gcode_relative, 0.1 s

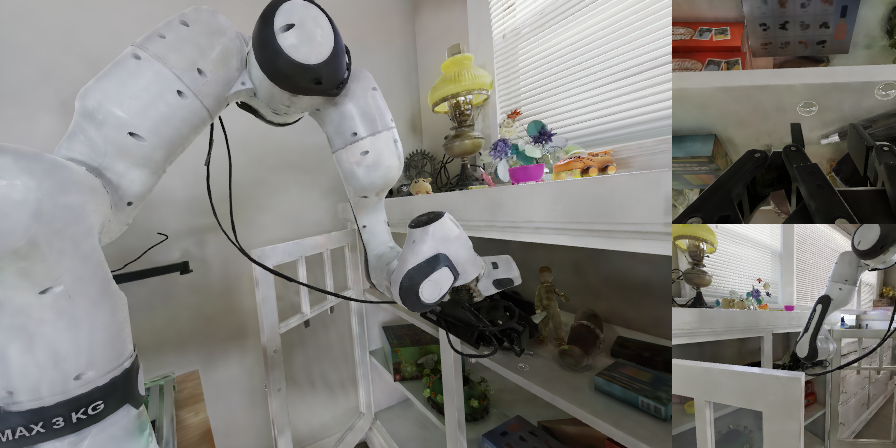R 684 -131 -332, 53 -11 -84, 21 98 0, 39. Camera 108 -422 -7, 52 85 -7, 85 -53 -9

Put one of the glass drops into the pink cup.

G91 G1 X3.5 Y-1.1 Z-1.8 A0.0 B0.0 C0.0 S38.2
